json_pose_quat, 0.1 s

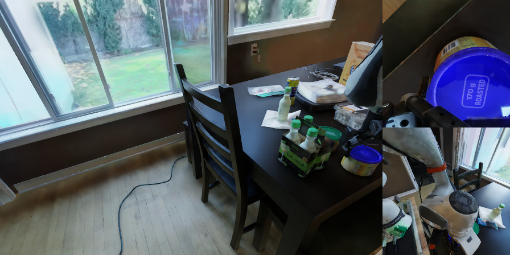R 280 -267 45, 0 0 -100, 68 73 0, 88. Camera 105 394 494, 77 -33 -54, -44 -89 -8
{"arm": {"position": [0.280, -0.267, 0.045], "rotation": [0.001, 0.368, 0.930, -0.001], "gripper": 0.088}}

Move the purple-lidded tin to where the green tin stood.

{"arm": {"position": [0.278, -0.265, 0.043], "rotation": [0.000, 0.369, 0.929, 0.000]}}
